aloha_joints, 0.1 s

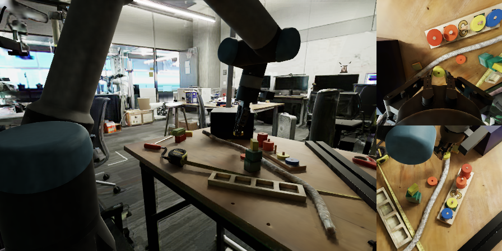R joints -186 -68 95 -107 -82 40, 579 111 82, -15 15 -98, -72 -69 1, 33. Camera -1 -319 250, 61 76 -21, 78 -63 -2
[-3.239, -1.184, 1.660, -1.875, -1.437, 0.698, 0.39]

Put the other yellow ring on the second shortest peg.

[-3.371, -1.219, 1.729, -1.981, -1.386, 1.064, 0.00]
